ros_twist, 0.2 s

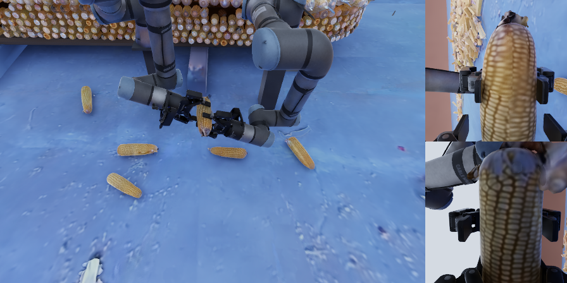R -456 62 367, -5 90 44, -2 44 -90, 57. L -414 46 362, 5 -90 -44, -2 44 -90, 88. Camera -1083 25 1047, 61 -1 -79, 0 -100 1

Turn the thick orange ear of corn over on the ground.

right_twist: {linear: {x: 0.000, y: 0.000, z: 0.000}, angular: {x: 0.00, y: 0.00, z: 0.00}}
right_gripper: {position: 0.016}
left_twist: {linear: {x: 0.003, y: -0.018, z: -0.007}, angular: {x: 0.00, y: 0.00, z: 0.00}}
left_gripper: {position: 0.088}
